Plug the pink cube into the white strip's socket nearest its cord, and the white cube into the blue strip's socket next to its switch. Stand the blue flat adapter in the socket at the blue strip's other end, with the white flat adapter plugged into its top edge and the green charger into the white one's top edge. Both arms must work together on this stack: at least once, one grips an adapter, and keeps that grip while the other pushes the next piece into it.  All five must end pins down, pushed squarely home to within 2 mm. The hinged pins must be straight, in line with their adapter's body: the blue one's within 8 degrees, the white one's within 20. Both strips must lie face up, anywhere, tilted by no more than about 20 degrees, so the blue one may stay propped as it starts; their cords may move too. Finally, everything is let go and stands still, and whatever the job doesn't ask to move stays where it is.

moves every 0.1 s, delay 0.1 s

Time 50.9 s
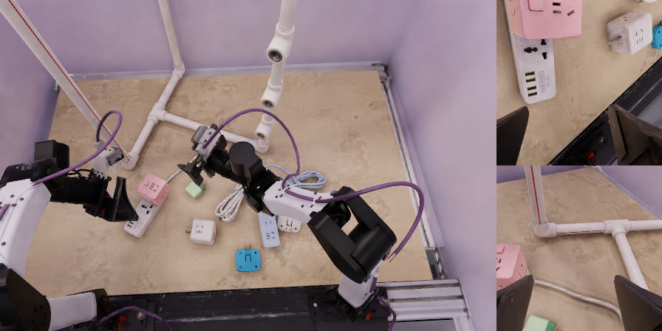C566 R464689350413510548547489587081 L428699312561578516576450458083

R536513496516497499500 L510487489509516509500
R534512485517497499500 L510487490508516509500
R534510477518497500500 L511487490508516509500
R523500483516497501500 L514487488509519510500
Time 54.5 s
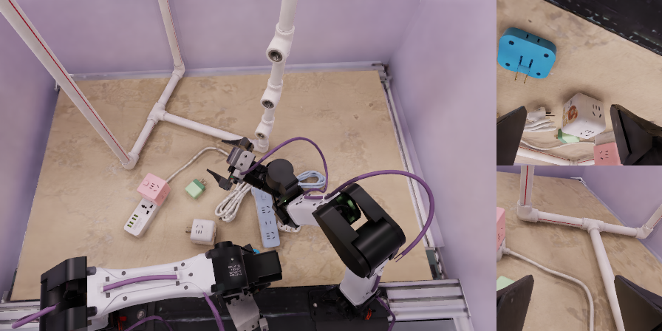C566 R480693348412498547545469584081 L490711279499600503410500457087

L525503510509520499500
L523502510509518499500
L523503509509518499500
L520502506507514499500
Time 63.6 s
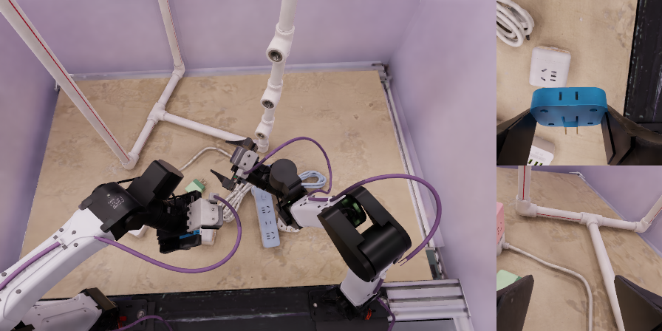C566 R485693347413500549547471583081 L469692297554584497508491401065

R525501476490503496494 L515473513495492488490
R523509469488504495494 L516471515495492488490
R529513461485505493500 L517467519495490486490
R523508470489505495500 L516470517497492488490
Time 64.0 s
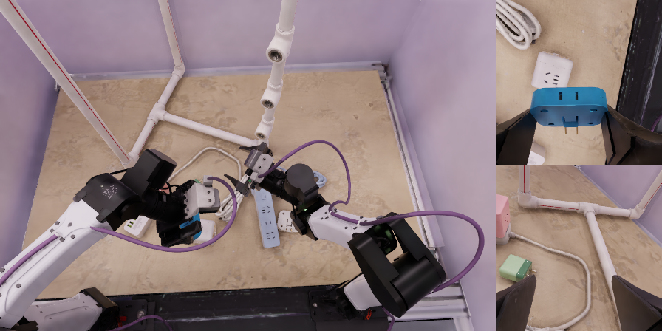C566 R493690340415505552549474583076 L470688300560580497518483403065

R520508470489506494500 L517470516497492487490
R519514467487508493500 L520468518496492487490
R522517458484509492500 L521465523496490485490
R516514466488507494500 L519468521498493487490
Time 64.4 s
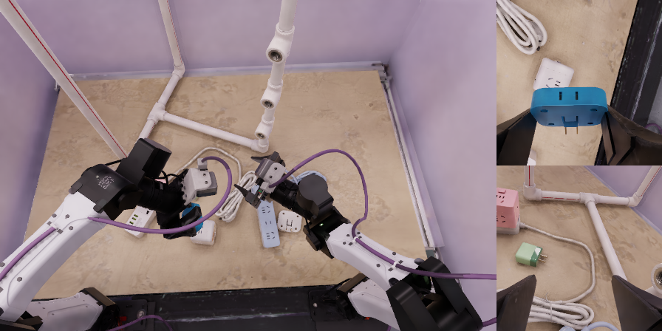C566 R499685331417510555552477582075 L472685304565576498527475407065

R515515467488508493493 L520468520498493486490
R515523466486510492493 L523466521498493485490
R516522457486511491495 L525463525498491484490
R515516467490510493500 L522466523500493485490
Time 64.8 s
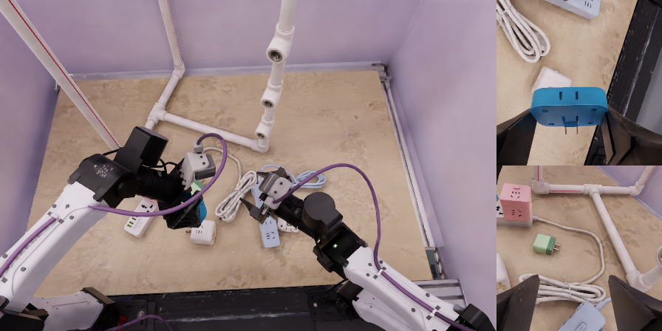C566 R502682320420514558555480581069 L474681307569572499534466412065

R516516470491512493500 L523464524500493485490
R515520471490514492500 L525462525500492484490
R514516463490514493500 L528459529499491483490
R514511473493513494500 L524464524501493485490
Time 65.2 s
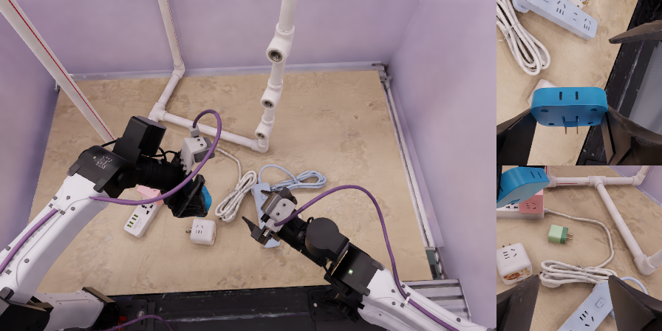C566 R504680308423519561558482579069 L478677312574567502540458419065

R517502478496516497494 L525462525501493484490
R515496479498518498494 L527460526500493483490
R511492469499518499500 L531456530499492482490
R512490479500516500500 L526460526502494484490
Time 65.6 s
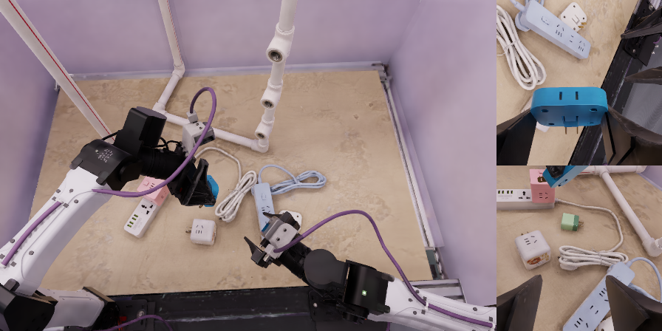C566 R504680296426522564562483577063 L482673317579561506544449426065

R515486486502520502500 L528458526501494483490
R514486488503523502500 L530456526501494483490
R507483475504521503500 L535451530500493481490
R507486483503518503500 L529457525502495484490
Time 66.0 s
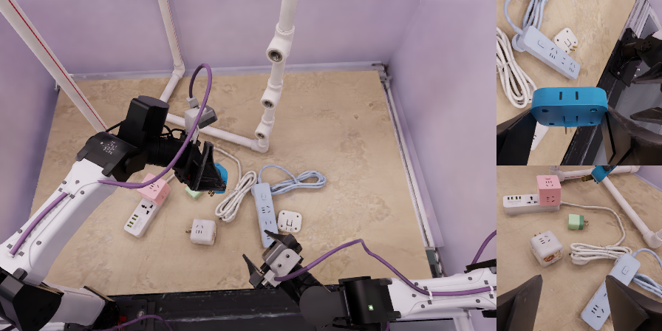C566 R504675285431519569568485572063 L488668323584554509546441434065

R503481503505522507500 L520463518505497487490
R498475519507525511500 L514468510507500489490
R493473518507521511500 L511469508508501491490
R490476527506518513500 L510471507509502491490
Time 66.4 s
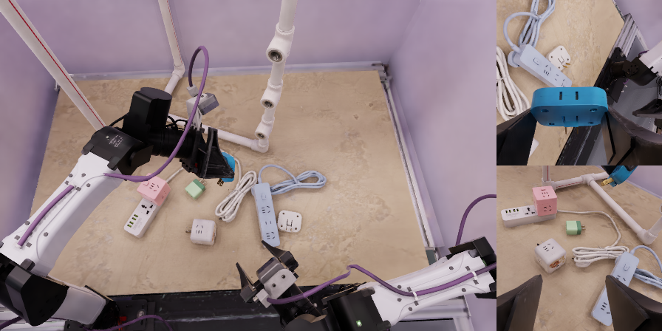C566 R501670282440513579578487561063 L491665327586550512546435439065

R493480537506516515500 L509472506509502492490
R495484541506514515500 L508475506509502493490
R494491540506511515500 L506481504507502495490
R490494538506508516500 L504489501504502497490
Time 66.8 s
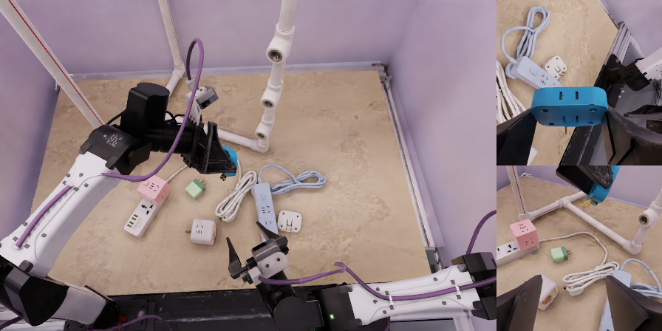C566 R499666292454503589588495546063 L493661329588545514543436437065

R490497532505506513500 L502496499
R491499531505505514500
R492499527504503514500 L500502499
R495497527504504515500 L500502499
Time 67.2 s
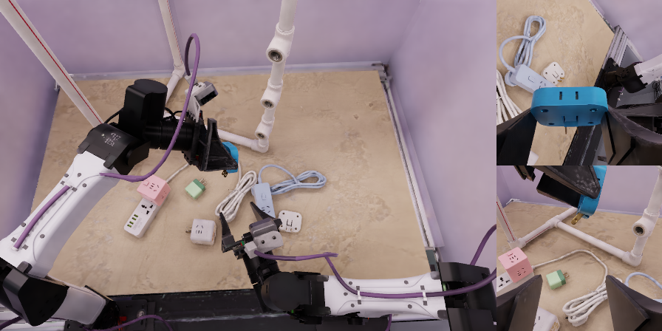C566 R495665305466494594593508535063 L494658329590542514540437434065

R495500518503502510500 L500502499
R494502513502500509500 L499502499
R495501511501500508500 L499502500
R496502512500500508500 L499502500
